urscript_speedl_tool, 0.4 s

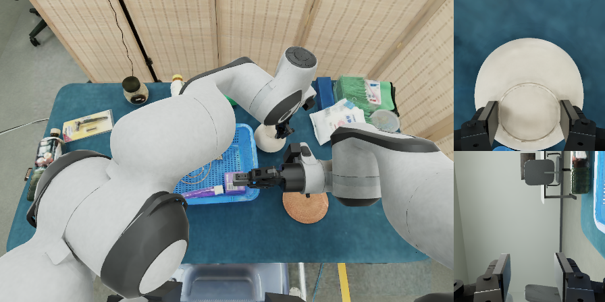R 25 595 164, -100 0 -4, 0 100 0, 35. L 148 716 376, -1 100 1, 51 1 -86, 48. Camera 834, -1 92 38, 100 1 0

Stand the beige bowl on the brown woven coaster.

speedl(in_tool([0.000, -0.001, 0.000, 0.00, 0.00, 0.00]), a=5) # right
rq_move(150) # right
speedl(in_tool([0.009, 0.006, -0.051, 0.00, 0.00, 0.00]), a=5) # left
rq_move(232) # left
